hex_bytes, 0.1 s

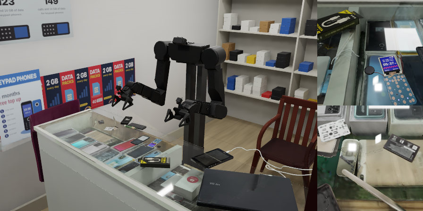R -260 680 1843, -50 65 -58, -76 1 65, 100. L 79 665 1547, -62 34 -70, -75 0 66, 99. Base. Camera 772, 0 34 94, 100 0 0

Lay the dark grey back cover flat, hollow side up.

80080080080080080001380080080080080080002783B7EB800
